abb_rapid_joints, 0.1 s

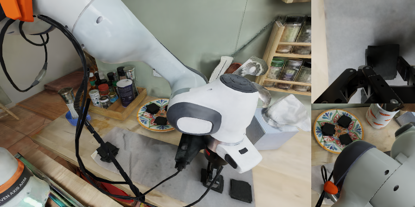R joints -35 33 -24 -109 22 137 8, 332 -529 34, 0 2 -100, 99 15 0, 44. Camera 34 -536 524, 68 44 -58, 49 -87 -7
MoveAbsJ [-35.1,32.7,-24.2,-108.9,21.6,137.0,7.5], vmax, fine, tool0;
g_MoveTo 43.6;

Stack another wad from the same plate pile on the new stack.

MoveAbsJ [-35.4,34.5,-24.0,-107.2,22.0,137.9,6.4], vmax, fine, tool0;
g_MoveTo 76.4;
